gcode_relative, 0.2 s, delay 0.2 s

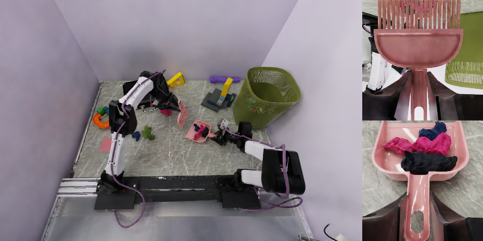R 258 -203 49, 46 77 -43, 86 -50 3, 26. L 370 -4 169, -29 -68 -68, 91 -40 1, 22. Camera -122 7 858, 52 -3 -86, -2 -100 2

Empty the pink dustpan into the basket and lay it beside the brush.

T1 G91 G1 X-4.2 Y1.1 Z16.4 A3.0 B-2.1 C-2.6 S0.0
T2 G91 G1 X-7.6 Y25.3 Z0.2 A1.8 B0.2 C1.9 S0.0
